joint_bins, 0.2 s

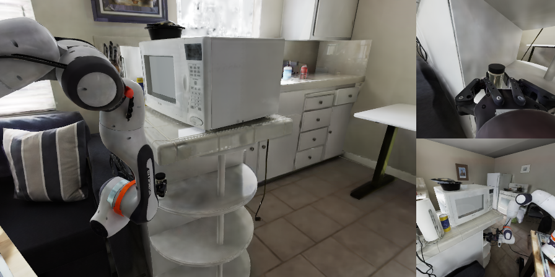R joints -23 66 15 -120 148 98 -15, 618 74 -255, 95 29 -8, 29 -96 0, 42. Camera 58 -629 276, 73 58 -36, 62 -79 0

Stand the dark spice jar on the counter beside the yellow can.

124 129 131 129 126 130 126 5
